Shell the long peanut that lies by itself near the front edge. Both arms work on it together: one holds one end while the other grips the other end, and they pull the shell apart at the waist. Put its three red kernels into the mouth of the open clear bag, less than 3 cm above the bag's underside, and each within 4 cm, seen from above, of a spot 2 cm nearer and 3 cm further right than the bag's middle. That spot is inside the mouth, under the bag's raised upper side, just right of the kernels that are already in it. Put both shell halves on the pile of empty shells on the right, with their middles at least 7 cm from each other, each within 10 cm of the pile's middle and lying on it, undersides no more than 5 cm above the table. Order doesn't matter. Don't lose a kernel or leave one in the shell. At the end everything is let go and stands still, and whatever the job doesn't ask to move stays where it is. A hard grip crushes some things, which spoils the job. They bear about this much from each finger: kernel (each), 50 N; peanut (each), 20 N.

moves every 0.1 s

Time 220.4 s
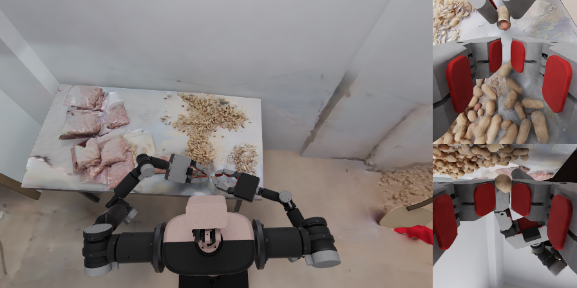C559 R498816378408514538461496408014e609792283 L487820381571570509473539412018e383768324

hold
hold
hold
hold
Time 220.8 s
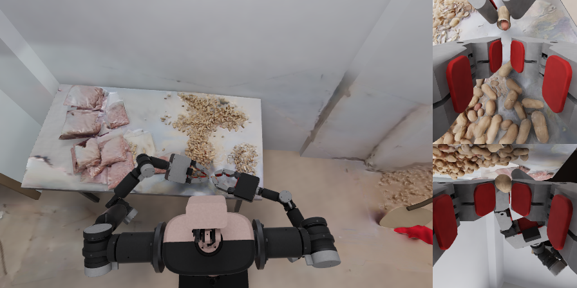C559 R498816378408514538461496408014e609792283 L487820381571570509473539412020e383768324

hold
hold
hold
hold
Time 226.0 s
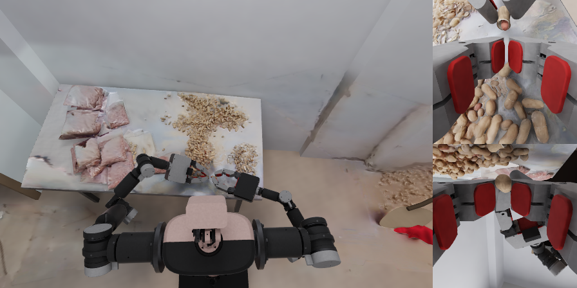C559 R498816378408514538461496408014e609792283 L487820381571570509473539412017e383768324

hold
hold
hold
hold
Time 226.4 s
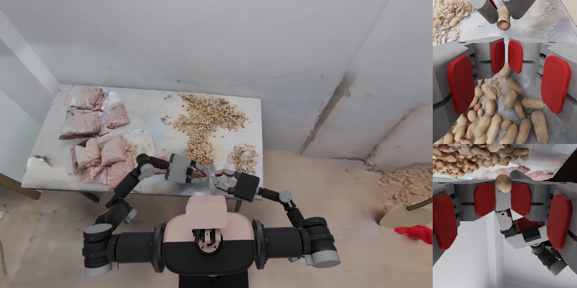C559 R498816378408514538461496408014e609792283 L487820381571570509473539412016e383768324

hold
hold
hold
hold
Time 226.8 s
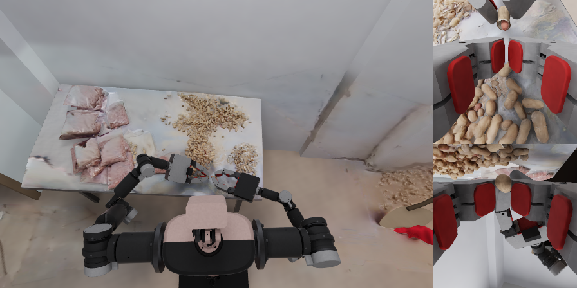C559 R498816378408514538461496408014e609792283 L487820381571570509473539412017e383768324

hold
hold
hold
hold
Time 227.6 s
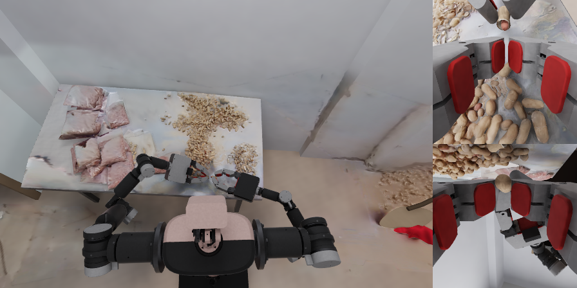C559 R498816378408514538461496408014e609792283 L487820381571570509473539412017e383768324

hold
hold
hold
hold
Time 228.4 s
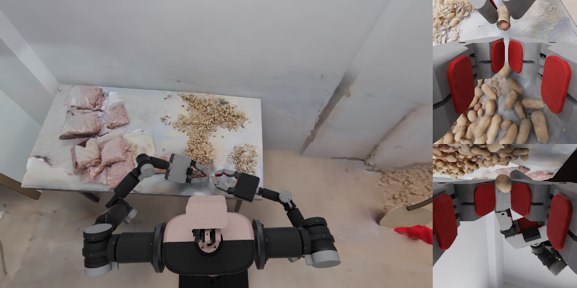C559 R498816378408514538461496408014e609792283 L487820381571570509473539412018e383768324

hold
hold
hold
hold
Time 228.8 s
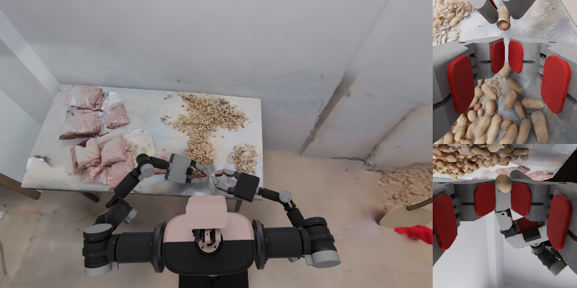C559 R498816378408514538461496408014e609792283 L487820381571570509473539412017e383768324

hold
hold
hold
hold
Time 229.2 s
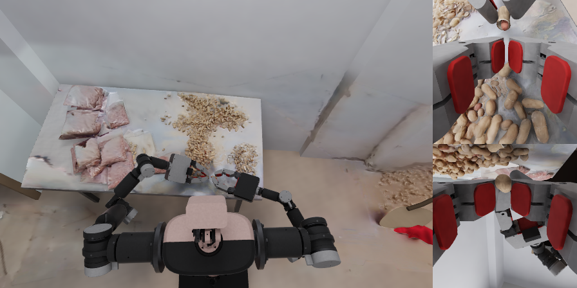C559 R498816378408514538461496408014e609792283 L487820381571570509473539412016e383768324

hold
hold
hold
hold
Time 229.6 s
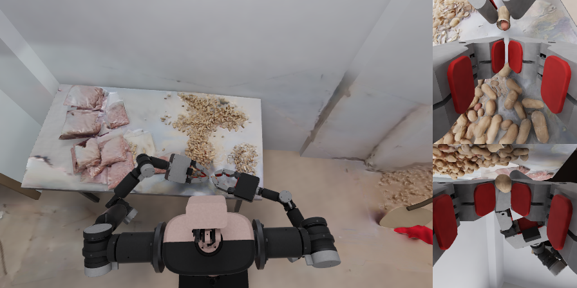C559 R498816378408514538461496408014e609792283 L487820381571570509473539412018e383768324

hold
hold
hold
hold
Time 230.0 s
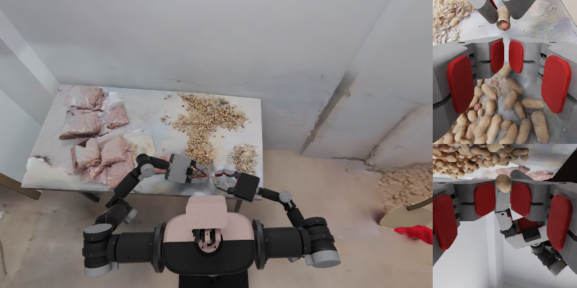C559 R498816378408514538461496408014e609792283 L487820381571570509473539412019e383768324

hold
hold
hold
hold
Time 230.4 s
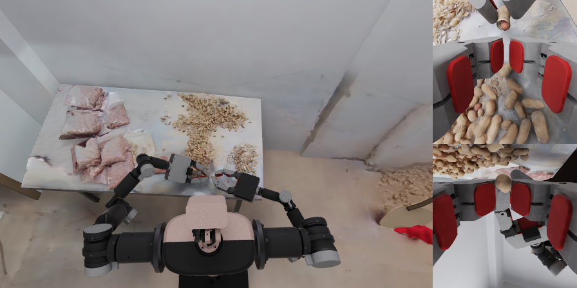C559 R498816378408514538461496408014e609792283 L487820381571570509473539412019e383768324

hold
hold
hold
hold
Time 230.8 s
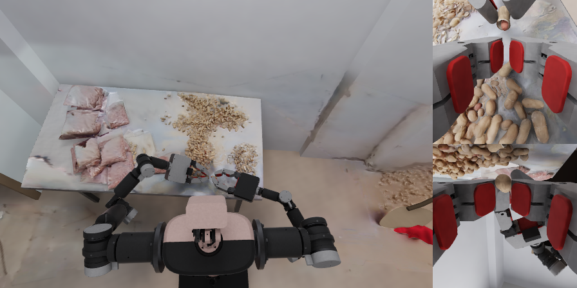C559 R498816378408514538461496408014e609792283 L487820381571570509473539412019e383768324

hold
hold
hold
hold
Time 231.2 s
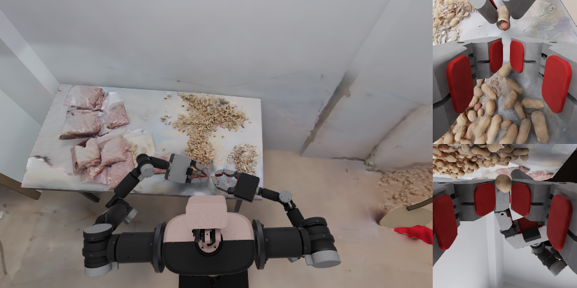C559 R498816378408514538461496408014e609792283 L487820381571570509473539412019e383768324

hold
hold
hold
hold
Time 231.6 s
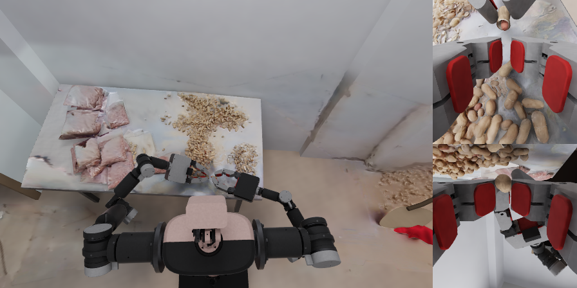C559 R498816378408514538461496408014e609792283 L487820381571570509473539412020e383768324

hold
hold
hold
hold
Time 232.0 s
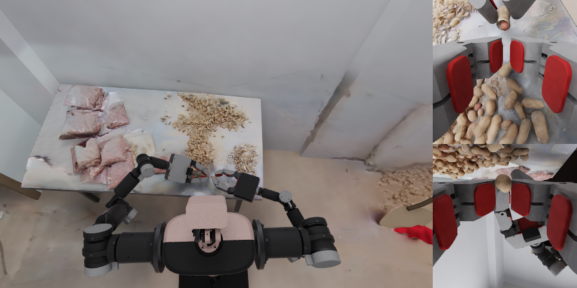C559 R498816378408514538461496408014e609792283 L487820381571570509473539412019e383768324

hold
hold
hold
hold
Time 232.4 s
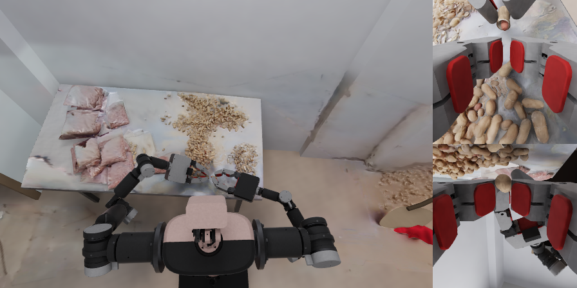C559 R498816378408514538461496408014e609792283 L487820381571570509473539412019e383768324

hold
hold
hold
hold
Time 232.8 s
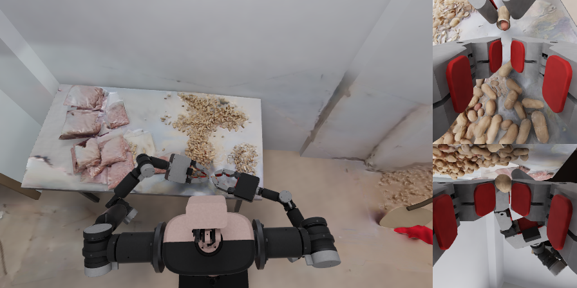C559 R498816378408514538461496408014e609792283 L487820381571570509473539412020e383768324

hold
hold
hold
hold
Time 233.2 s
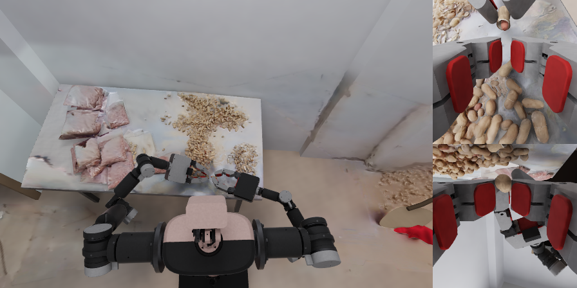C559 R498816378408514538461496408014e609792283 L487820381571570509473539412020e383768324

hold
hold
hold
hold
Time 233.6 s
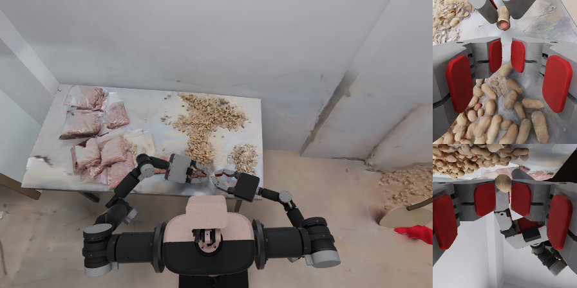C559 R498816378408514538461496408014e609792283 L487820381571570509473539412020e383768324

hold
hold
hold
hold
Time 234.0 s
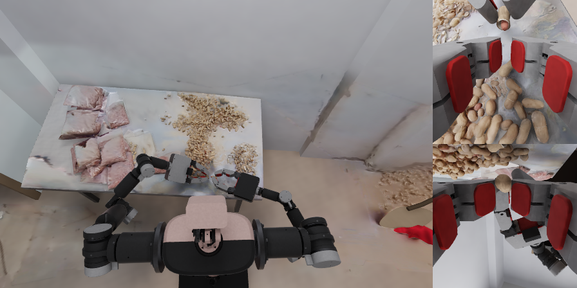C559 R498816378408514538461496408014e609792283 L487820381571570509473539412020e383768324

hold
hold
hold
hold
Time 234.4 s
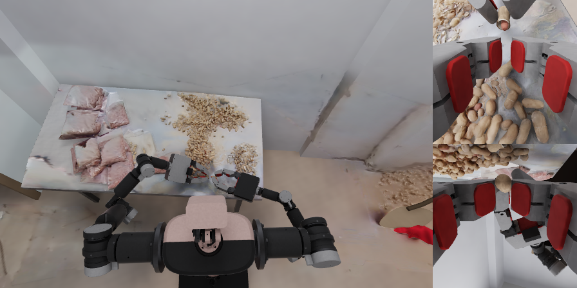C559 R498816378408514538461496408014e609792283 L487820381571570509473539412020e383768324

hold
hold
hold
hold
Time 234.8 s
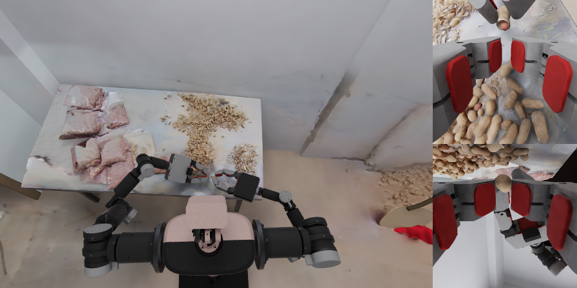C559 R498816378408514538461496408014e609792283 L487820381571570509473539412020e383768324

hold
hold
hold
hold
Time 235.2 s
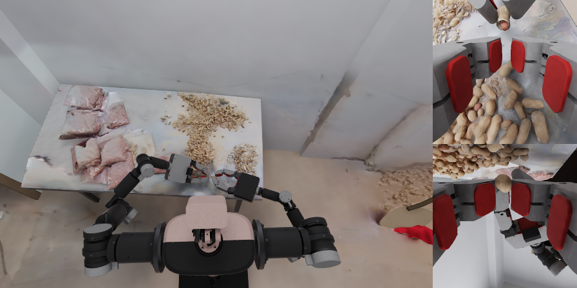C559 R498816378408514538461496408014e609792283 L487820381571570509473539412020e383768324

hold
hold
hold
hold
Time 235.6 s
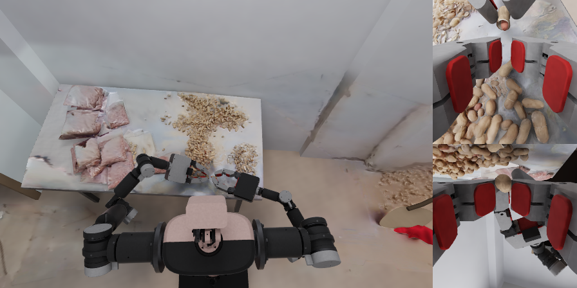C559 R498816378408514538461496408014e609792283 L487820381571570509473539412020e383768324

hold
hold
hold
hold
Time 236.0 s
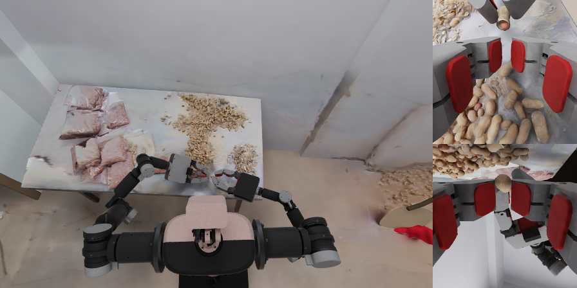C559 R498816378408514538461496408014e609792283 L487820381571570509473539412020e383768324

hold
hold
hold
hold
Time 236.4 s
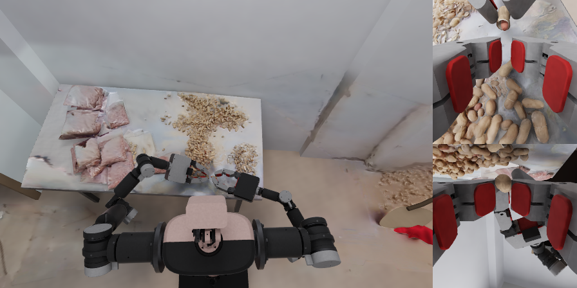C559 R498816378408514538461496408014e609792283 L487820381571570509473539412020e383768324

hold
hold
hold
hold
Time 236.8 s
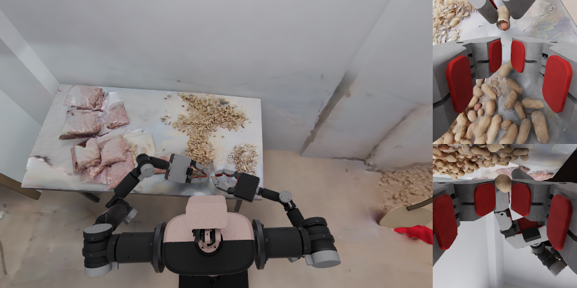C559 R498816378408514538461496408014e609792283 L487820381571570509473539412020e383768324

hold
hold
hold
hold
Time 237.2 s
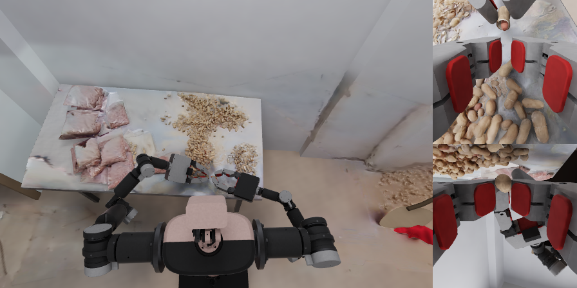C559 R498816378408514538461496408014e609792283 L487820381571570509473539412020e383768324

hold
hold
hold
hold
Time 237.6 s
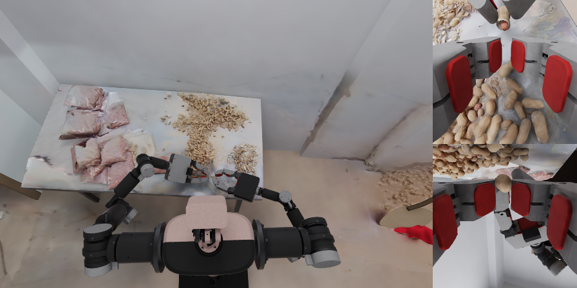C559 R498816378408514538461496408014e609792283 L487820381571570509473539412019e383768324

hold
hold
hold
hold
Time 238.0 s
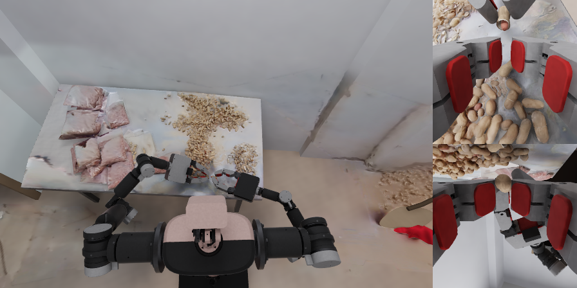C559 R498816378408514538461496408014e609792283 L487820381571570509473539412018e383768324

hold
hold
hold
hold
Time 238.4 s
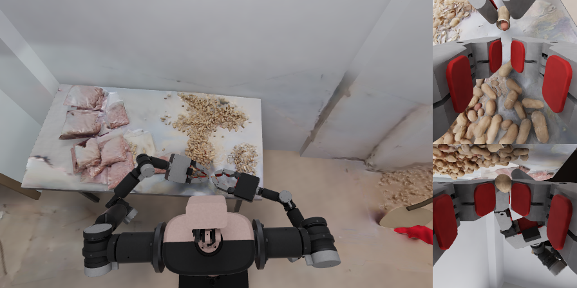C559 R498816378408514538461496408014e609792283 L487820381571570509473539412018e383768324

hold
hold
hold
hold
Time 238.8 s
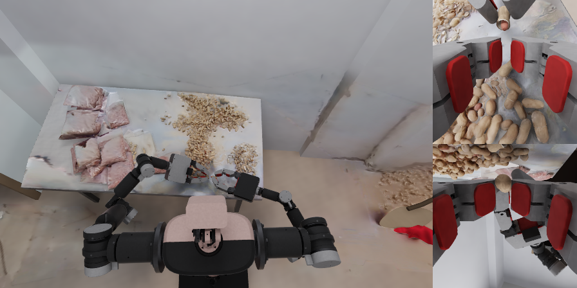C559 R498816378408514538461496408014e609792283 L487820381571570509473539412018e383768324

hold
hold
hold
hold
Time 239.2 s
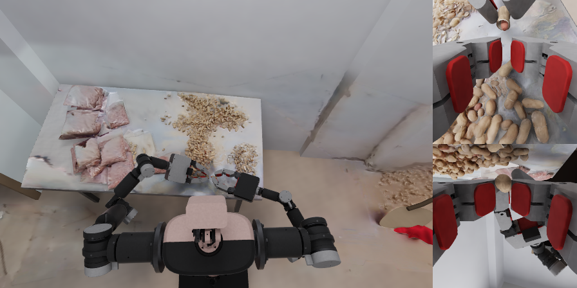C559 R498816378408514538461496408014e609792283 L487820381571570509473539412018e383768324

hold
hold
hold
hold
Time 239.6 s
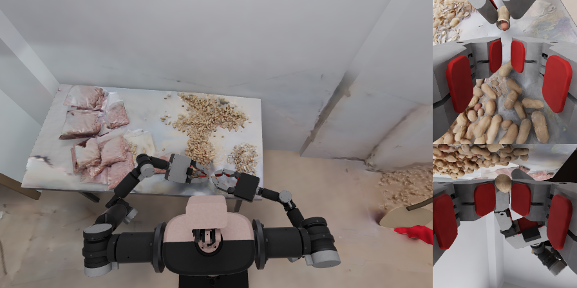C559 R498816378408514538461496408014e609792283 L487820381571570509473539412018e383768324

hold
hold
hold
hold
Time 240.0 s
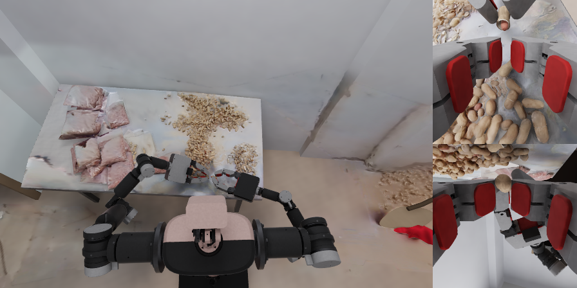C559 R498816378408514538461496408014e609792283 L487820381571570509473539412018e383768324

hold
hold
hold
hold
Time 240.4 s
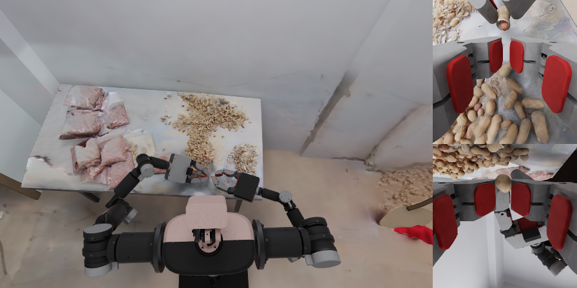C559 R498816378408514538461496408014e609792283 L487820381571570509473539412017e383768324

hold
hold
hold
hold
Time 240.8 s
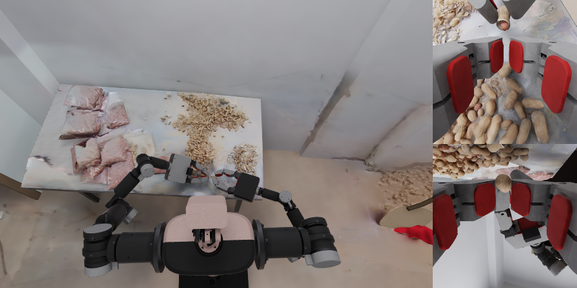C559 R498816378408514538461496408014e609792283 L487820381571570509473539412017e383768324

hold
hold
hold
hold
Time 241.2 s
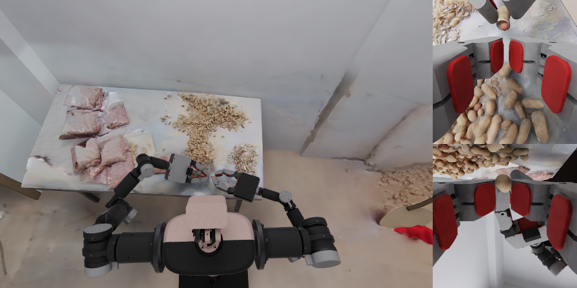C559 R498816378408514538461496408014e609792283 L487820381571570509473539412017e383768324

hold
hold
hold
hold
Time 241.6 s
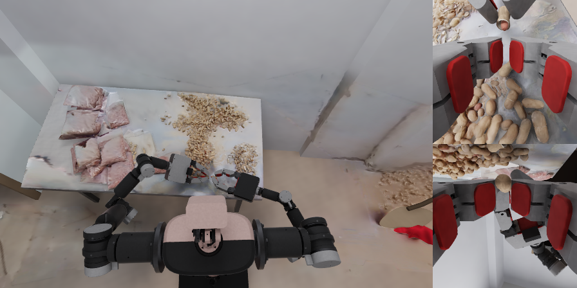C559 R498816378408514538461496408014e609792283 L487820381571570509473539412018e383768324

hold
hold
hold
hold
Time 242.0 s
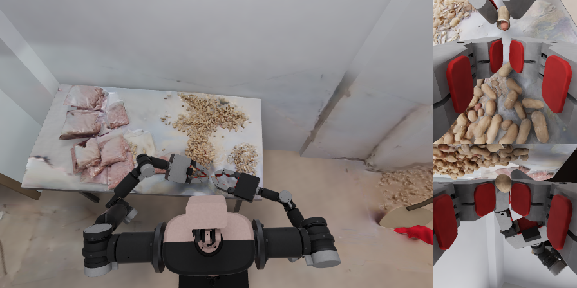C559 R498816378408514538461496408014e609792283 L487820381571570509473539412018e383768324

hold
hold
hold
hold
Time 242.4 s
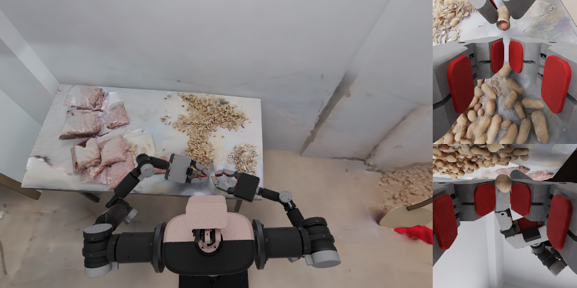C559 R498816378408514538461496408014e609792283 L487820381571570509473539412017e383768324

hold
hold
hold
hold
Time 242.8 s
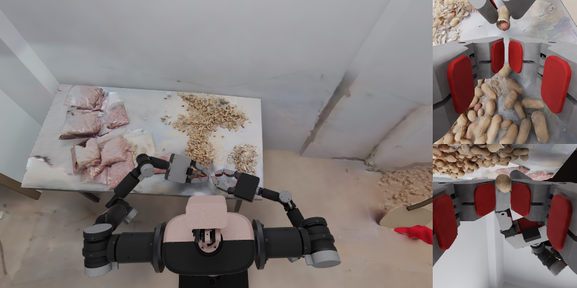C559 R498816378408514538461496408014e609792283 L487820381571570509473539412017e383768324

hold
hold
hold
hold
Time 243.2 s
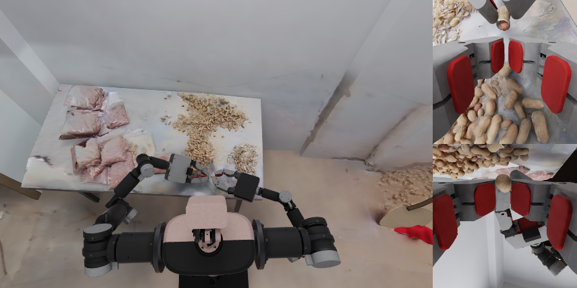C559 R498816378408514538461496408014e609792283 L487820381571570509473539412017e383768324

hold
hold
hold
hold
